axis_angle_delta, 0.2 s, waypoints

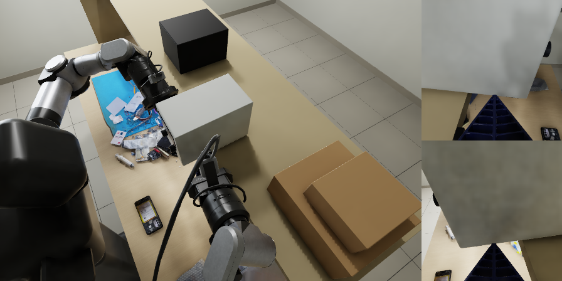R 396 -73 461, 12 94 -31, 99 -12 0, 0. L 395 98 461, 12 -94 -31, -99 -12 0, 0. Camera 261 -369 1060, 28 48 -83, 87 -49 1

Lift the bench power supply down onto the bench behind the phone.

right position: 0.1 -0.3 0.1; rotation: 0.26 -0.21 -0.94 1.6
left position: 0.1 0.4 0.1; rotation: -0.30 0.16 0.94 1.6
